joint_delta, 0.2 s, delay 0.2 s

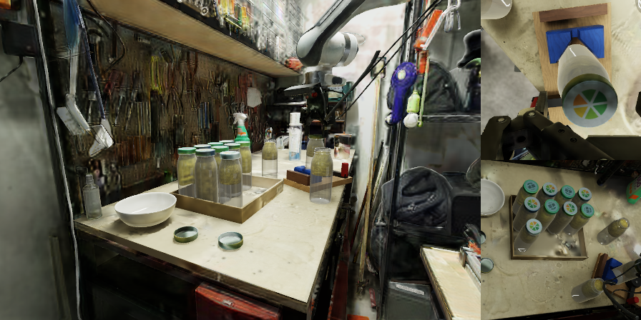R joints -15 11 -26 -107 6 118 83, 473 -384 177, 0 0 -100, 80 -60 0, 87. Camera 311 492 262, 46 -87 -19, -88 -47 -1

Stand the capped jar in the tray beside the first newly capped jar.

R500497501499499499501501
